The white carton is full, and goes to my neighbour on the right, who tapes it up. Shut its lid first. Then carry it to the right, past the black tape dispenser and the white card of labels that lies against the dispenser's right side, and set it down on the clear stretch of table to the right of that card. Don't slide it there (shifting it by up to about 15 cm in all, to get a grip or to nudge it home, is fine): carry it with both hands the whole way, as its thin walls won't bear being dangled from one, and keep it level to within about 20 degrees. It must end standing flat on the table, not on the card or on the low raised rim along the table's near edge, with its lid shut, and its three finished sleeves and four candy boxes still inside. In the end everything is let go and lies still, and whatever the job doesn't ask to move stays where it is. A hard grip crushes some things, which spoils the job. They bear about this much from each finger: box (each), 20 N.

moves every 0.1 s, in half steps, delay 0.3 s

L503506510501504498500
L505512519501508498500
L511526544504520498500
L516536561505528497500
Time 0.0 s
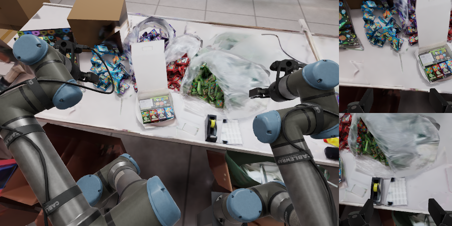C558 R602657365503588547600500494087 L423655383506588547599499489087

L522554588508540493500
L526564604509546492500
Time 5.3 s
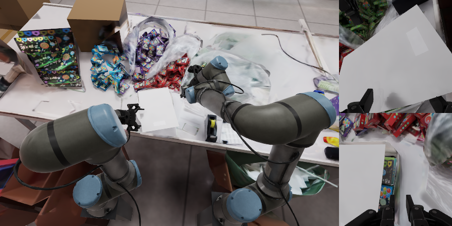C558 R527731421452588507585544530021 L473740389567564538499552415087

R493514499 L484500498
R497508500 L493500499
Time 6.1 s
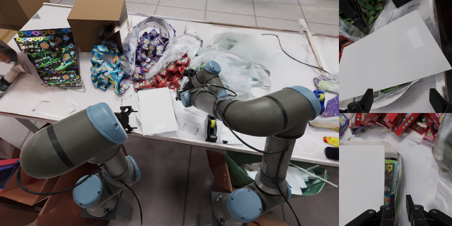C558 R524738422452587507585544529021 L466741388567564538500552415087

L463456537458440482460
L466460544454434482460
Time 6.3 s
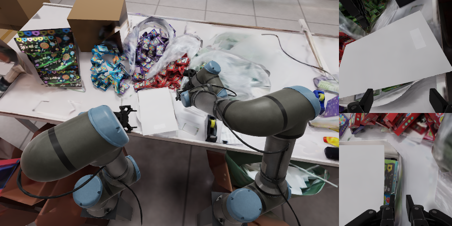C558 R524738422452587507585544529021 L465739389566565539506547412086

L475476552450430479467
L483484555449430481477
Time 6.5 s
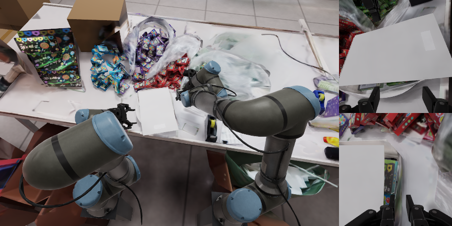C558 R524738422452587507585544529021 L461735392562566542524535410054

L489496557450430479492
L490496558449430481500
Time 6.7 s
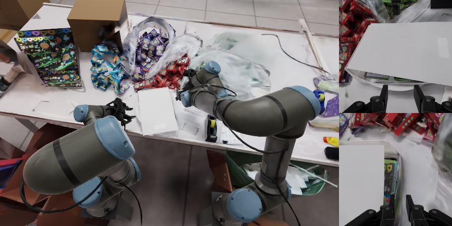C558 R524738422452587507585544529021 L458732397555570545551515415025

L490500558450430479500
L490498558449430481500
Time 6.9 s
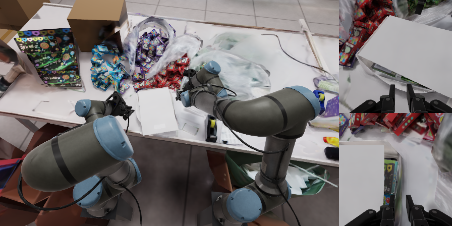C558 R524738422452587507585544529021 L458731401551573545564502423021

L491500557450430479500
L491500557449430481500
